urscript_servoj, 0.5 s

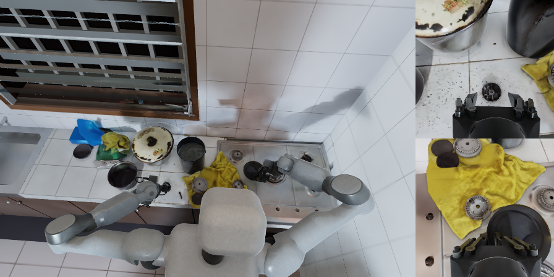R joints 69 41 -133 101 63 -7 -36, 460 -224 79, 11 39 -91, 99 -12 6, 15. L joints -8 -4 65 -128 -109 29 -44, 394 302 65, 50 -5 -87, -9 -100 0, 66. Camera -112 8 1351, 55 4 -83, 6 -100 0
servoj([1.1967, 0.7144, -2.3195, 1.7623, 1.1061, -0.1258, -0.6215]) # right
rq_move(211) # right
servoj([-0.1476, -0.0667, 1.1432, -2.2264, -1.9067, 0.5128, -0.7645]) # left
rq_move(67) # left

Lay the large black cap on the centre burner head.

servoj([1.2101, 0.6272, -2.3810, 1.5961, 1.0206, 0.0050, -0.7635]) # right
rq_move(255) # right
rq_move(65) # left
